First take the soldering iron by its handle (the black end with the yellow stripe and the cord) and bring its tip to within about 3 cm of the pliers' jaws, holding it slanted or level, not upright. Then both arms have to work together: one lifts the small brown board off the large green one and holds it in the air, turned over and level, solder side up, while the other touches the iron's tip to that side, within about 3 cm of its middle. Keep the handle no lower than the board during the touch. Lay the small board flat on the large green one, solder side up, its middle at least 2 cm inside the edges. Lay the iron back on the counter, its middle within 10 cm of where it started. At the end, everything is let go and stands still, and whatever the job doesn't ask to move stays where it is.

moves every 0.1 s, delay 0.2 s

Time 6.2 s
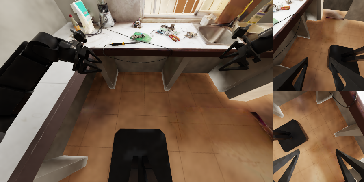C559 R605566328463590522551500586099e645525248 L457564323575564515520500402060e380552257

B520500500
B521500500
B520500500
B520500500
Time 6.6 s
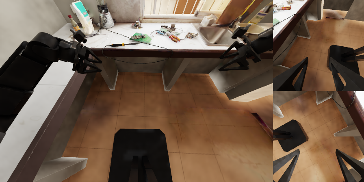C560 R604566327464590522552500585099e643525245 L456564324575564513518500402060e378552259

B520500500
B520499500
B520499500
B520499500
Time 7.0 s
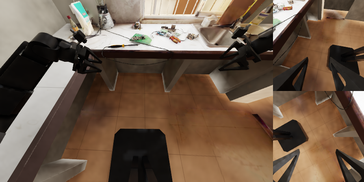C559 R607563332463590522551500586099e646522250 L459561328575564514519500402060e381549262

B521499500
B521499500
B521499500
B520499500
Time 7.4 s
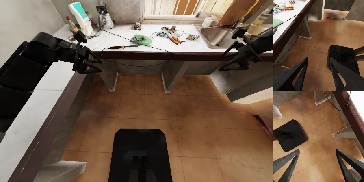C559 R605569330463590522551500586099e645528249 L457567325575564515520500402060e379555259

B520499500
B520499500
B520499500
B520499500
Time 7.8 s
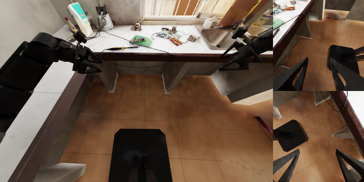C560 R603567329463590522551500586099e643526248 L455565325575564514519500402060e378553259

B520499500
B520499500
B520499500
B520499500
